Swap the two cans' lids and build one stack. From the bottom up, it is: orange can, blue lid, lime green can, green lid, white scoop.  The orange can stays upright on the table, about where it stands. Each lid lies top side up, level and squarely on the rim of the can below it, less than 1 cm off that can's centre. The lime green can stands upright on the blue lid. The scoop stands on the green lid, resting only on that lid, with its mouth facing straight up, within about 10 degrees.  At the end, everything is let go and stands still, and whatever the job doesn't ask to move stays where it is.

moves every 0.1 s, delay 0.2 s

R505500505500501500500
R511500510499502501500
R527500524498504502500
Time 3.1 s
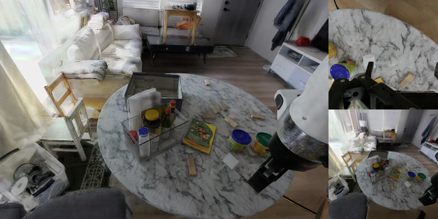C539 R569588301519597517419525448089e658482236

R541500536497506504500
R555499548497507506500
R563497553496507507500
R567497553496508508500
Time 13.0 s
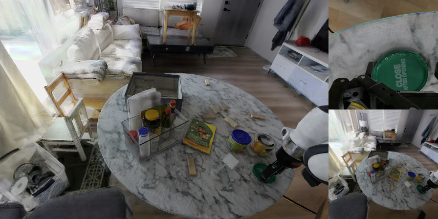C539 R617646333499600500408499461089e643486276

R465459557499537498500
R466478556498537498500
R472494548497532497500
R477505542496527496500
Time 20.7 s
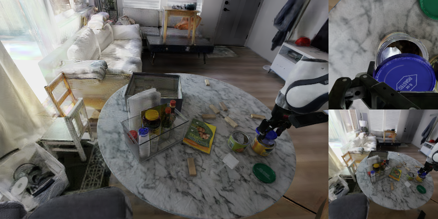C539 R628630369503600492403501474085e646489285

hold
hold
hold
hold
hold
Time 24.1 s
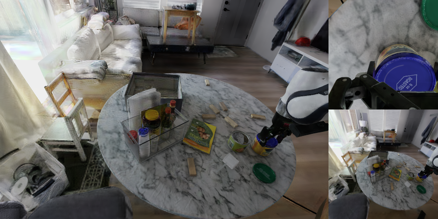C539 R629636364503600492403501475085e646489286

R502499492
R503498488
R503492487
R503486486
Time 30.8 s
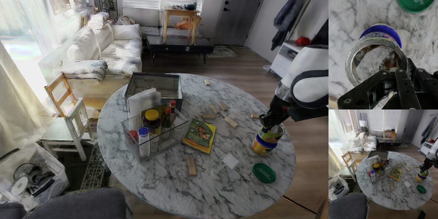C539 R619619367502600500403502475010e647485275

R499504497
R499502498
R499501498
R499500498
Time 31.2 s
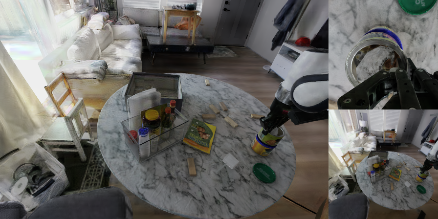C539 R619621367502600500403502475010e647485276

R499499498
R499499498
R499498498
R499498498
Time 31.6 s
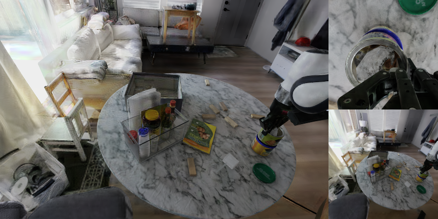C539 R619621367502600500403502475010e647485276

R500498498
R500498498
R500498498
R500498498
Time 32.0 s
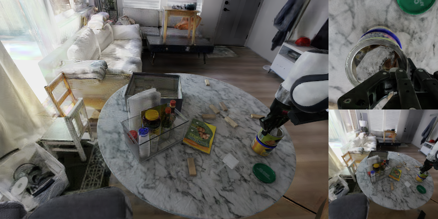C539 R619621367501600500403500475010e647485276

R500498498
R500498498
R500498499
R500498499
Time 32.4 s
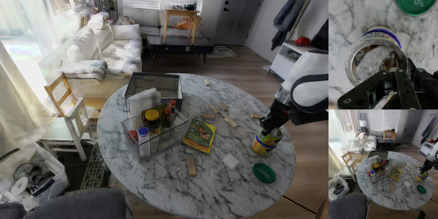C539 R618621367500600500403500475010e647485276

hold
hold
hold
hold
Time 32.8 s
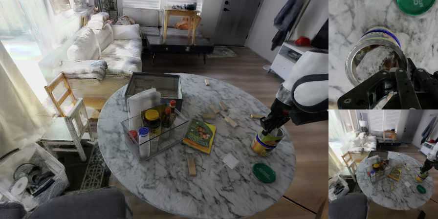C539 R618621366500600500403500475010e648485275

hold
R500500501500500500515
R500500501500500500515
R500494500500500500515
R500488500500500500506
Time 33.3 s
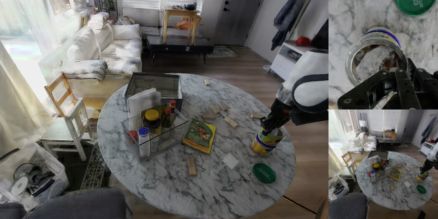C539 R618620366500600500403500475018e648485275

R500476500
R501466499
R501466497
R502469497
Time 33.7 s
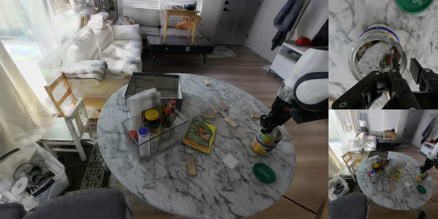C539 R618616367500600502403500475025e649484272

R502480489497499499500
R503490481497498499500
R503499459497494499540
R504504437497491499540
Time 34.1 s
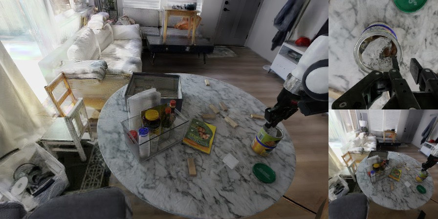C539 R618609366499600502403500474025e651483266

R504519421498489499540
R504531414499488500540
R503552422501489501540
R503569432501491501535
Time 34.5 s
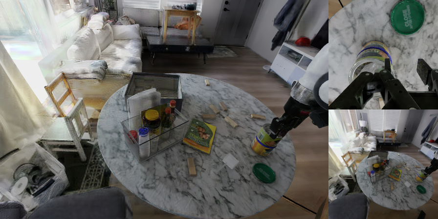C539 R619613348501600499406500465054e653482259

R502573452501493501526
R501571467500495500517
R498560485499497500508
R496552496
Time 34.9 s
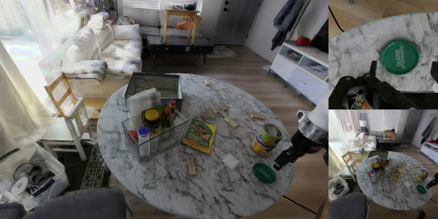C539 R621630331500600501409500459085e653481256

R495542503
R494534505
R494526506
R493521507
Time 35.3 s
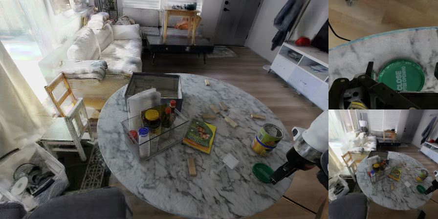C539 R622644327500600500410500457089e647484270

R493516506
R493514506
R494511505
R494510505
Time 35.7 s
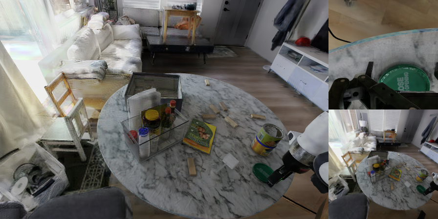C539 R622648328500600500410500457089e644486276

R495508505
R495507505
R495506505
R495506505
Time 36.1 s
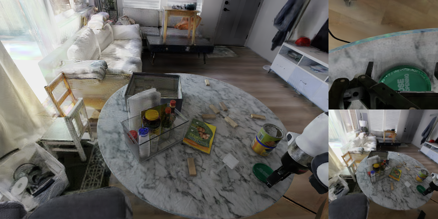C539 R622649328500600500410500457089e643487278

R495505504
R496504502
R498503501
hold
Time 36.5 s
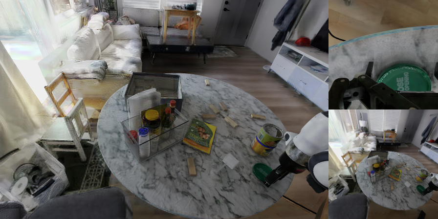C539 R620650329500600500410500457089e643487279

hold
R502498500
R502498500
R502498500
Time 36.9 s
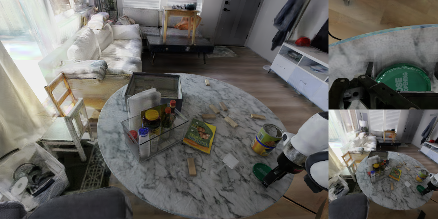C539 R620651329500600499410500457089e642488281

R502498500
R501498500
R501498499
R500498499
R500498499
R497500504
R494502508
R493502511
R494502511
R495503509
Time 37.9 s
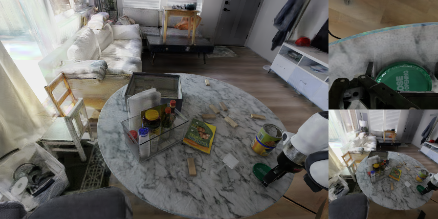C539 R619651331500600500410500457089e642488281

R497505506
R498506503
R499506501
R500506500
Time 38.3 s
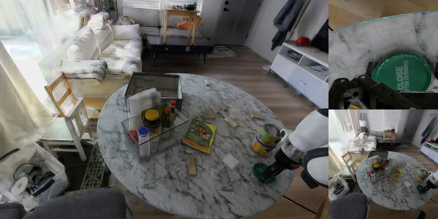C539 R618650333499600502410500457089e642488281

R500506499
R500505499
R500504499
R500502500
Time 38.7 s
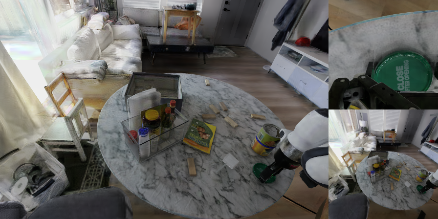C539 R618651333499600501410500457089e641489282

hold
hold
hold
hold
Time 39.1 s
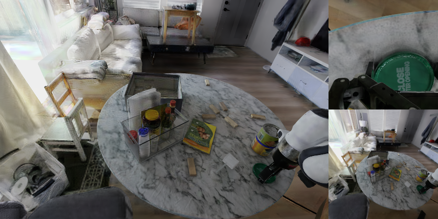C539 R618652333500600499410500456089e641489283

hold
hold
hold
hold
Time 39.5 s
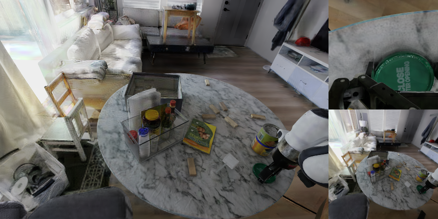C539 R618652333500600499410500457089e641489283

hold
R500499499501500500460
R500499499501500500460
R500499499501500500460
R501499498500500500460
R500497499500500500460
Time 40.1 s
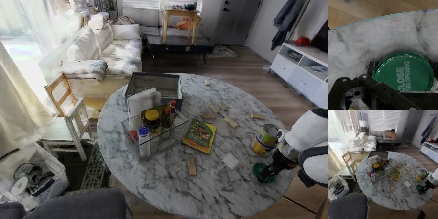C539 R618652333500600500410500457086e641489283

R500494499
R500482499
R500469499
R500446499
R500426498
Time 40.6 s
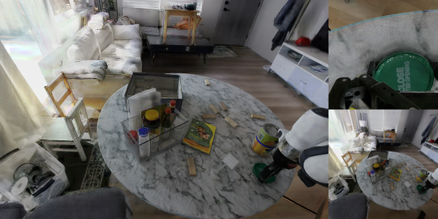C539 R618650333500600499410500457086e643487279

R503412503
R505405508501502500490
R511414524500504500490
R515427540498507499490
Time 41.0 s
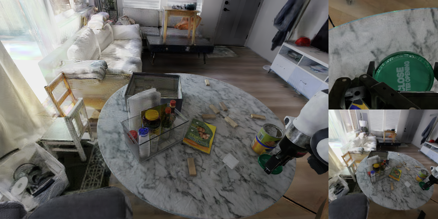C539 R618630335501600498410500457086e650483263

R519452556496509498490
R521474567494510498490
R519493569493510497490
R517505570492509497490
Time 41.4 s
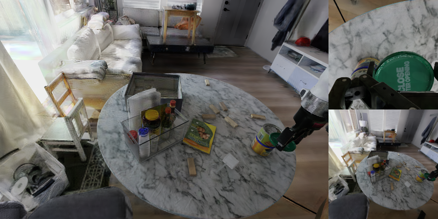C539 R622611344501600498407500463086e656481252

R512513560493507497490
R508517552493506498490
R503518536495504498490
R500517525496502499490
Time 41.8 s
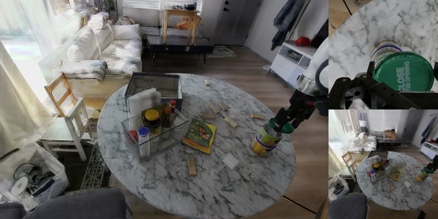C539 R627608360502600493404500472086e653482264

R497513515
R497508510
R497505508
R497504507
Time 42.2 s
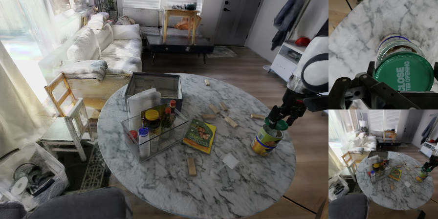C539 R628612366503599490403501475086e650484273

R497504506
R498504506
R498505505
R497504504
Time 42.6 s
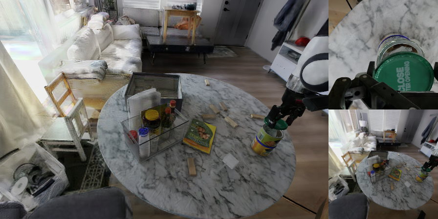C539 R628612367504599490403501475086e650484274

R497503502
R497501501
R498499499
R499498499
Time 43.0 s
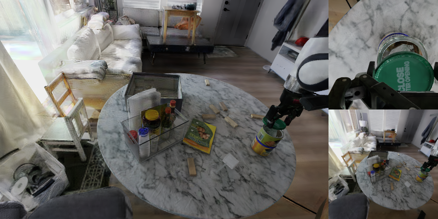C539 R628613369504599489403501475086e649485276

R500498498
R501499498
R501499498
R501499498
R500499498
R500499498
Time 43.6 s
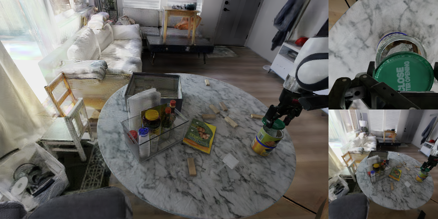C539 R628613369503599489403500475086e649485276

R500499498
R500499498
R501505495
R502512492
R502514490
R502514491
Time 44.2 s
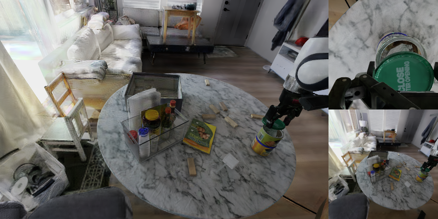C539 R628614368503599488403500475086e649485276

R501512495
R501510497503500501490
R500507498503500501490
R500505498503500501490
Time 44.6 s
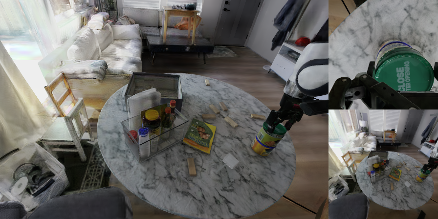C539 R629617364504599486403500475086e649485276

R500503500503500501490
R500502501504500501490
R500502502504500500490
R500502503503500500490
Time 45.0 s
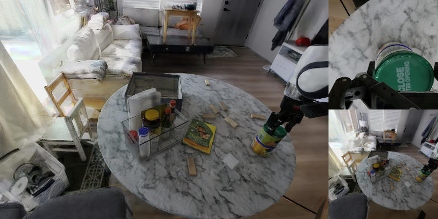C539 R629618363503599486403500475086e649485276

R500502503503500500490
R500502503503500500490
R500502502
hold
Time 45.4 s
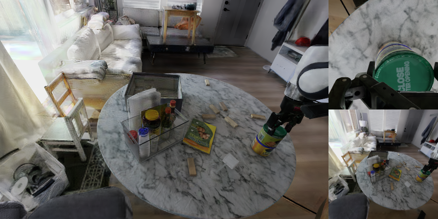C539 R629618364503599487403500475086e649485276

hold
hold
hold
hold
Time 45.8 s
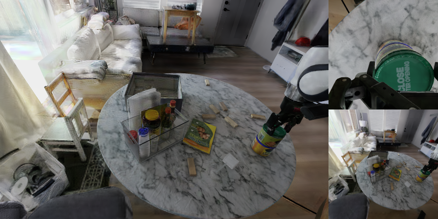C539 R629619364503599489403500475086e649485275

hold
R501500498
R502499496
R502499496
R501499497
R501499498
hold
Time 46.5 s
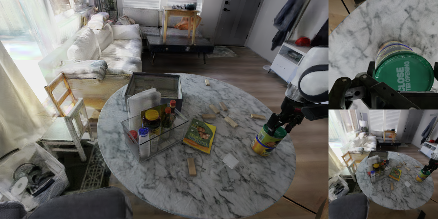C539 R629618363503599489403500474086e649485275

R501500499500501500514
hold
R501500495
R502500491
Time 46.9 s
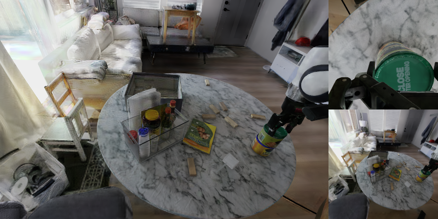C539 R629618362503599489403500474089e650485274

R503495488
R504491487
R501483490
R499477493499499500500
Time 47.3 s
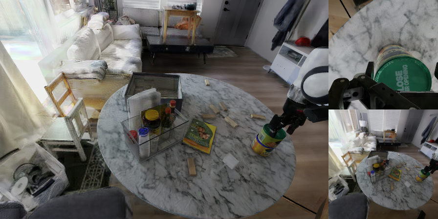C539 R630618360503599489403500475089e650484272

R485473491493496499500
R472471487486492499500
R452478485478487498500
R436486485472483497500
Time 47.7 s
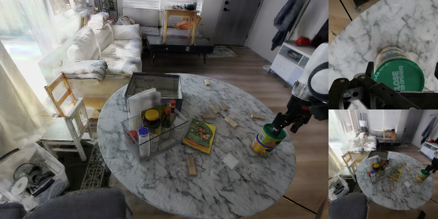C539 R629613358503599487404500473089e651483269

R424498486467480496487
R418508489464479496487
R418537492463479495490
R421562494464480494500
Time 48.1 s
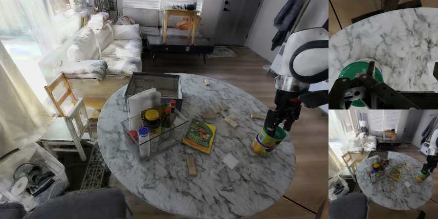C539 R610606349514592464410497457076e644488277

R432575497468483494500
R442579498471486494500
R460562502478490495500
R474544506485493497500
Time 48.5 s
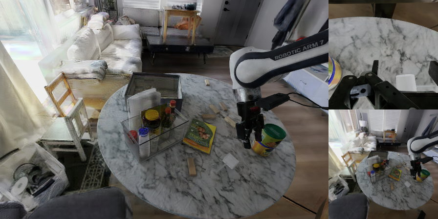C539 R590622343529577444418490443076e629502297

R486524508490496499500
R492510508493497500500
R495501506495498500500
R497500503496498500500
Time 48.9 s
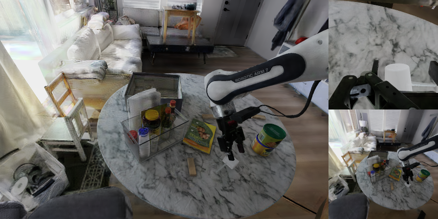C539 R585634344534571438420487441076e621516308

R498501501496498500500
R499503499495498500500
R499503499495498500500
R498504500496498500500
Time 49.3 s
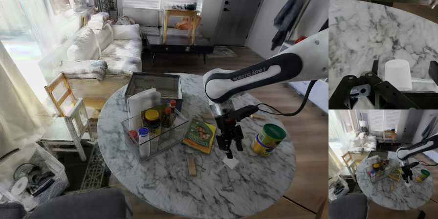C539 R584633345534571438420487441076e621517309

R498504500
R498503500
hold
hold
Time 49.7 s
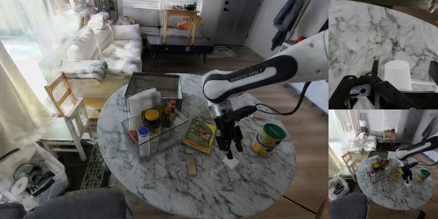C539 R584634345535568436421485440076e620519310

R500498500
R501498500
R501498500
R501499499
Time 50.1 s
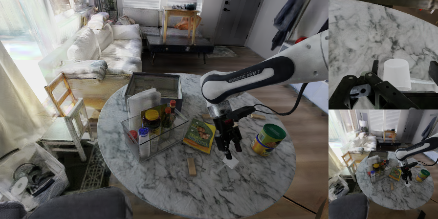C539 R583634345535568436421484440076e620520310

R501499499
R501499499
R501499499
R502509496
R503519493
R504525491500499501500
R503529492
R501527496
R500523499
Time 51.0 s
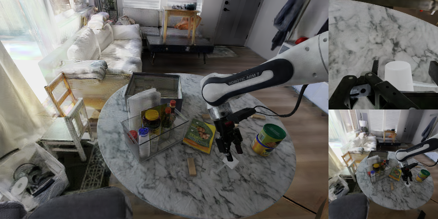C539 R585637343536567435422484440076e619521311

R499518501
R499514502
R498512503
R498510503
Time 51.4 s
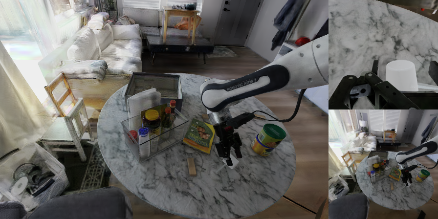C539 R585641342536567435422484440076e619522311

R498510503
R498510503
R498510502
R499508501
R500506500
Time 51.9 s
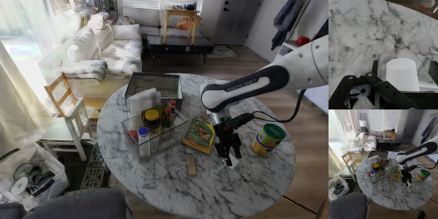C539 R585642343536568436422484440076e619523311

R501503500
hold
hold
hold
